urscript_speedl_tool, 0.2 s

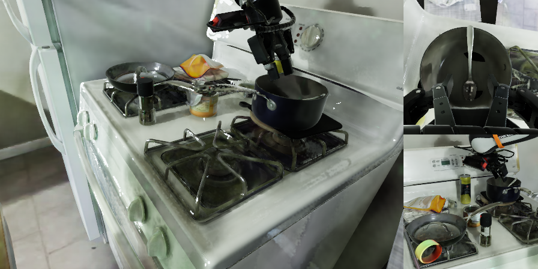R 195 183 569, 38 84 -39, -72 0 -70, 58. Camera 342, 3 53 85, 100 -5 0

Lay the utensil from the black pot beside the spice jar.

speedl(in_tool([-0.003, 0.001, 0.002, 0.00, 0.00, 0.00]), a=5)
rq_move(89)
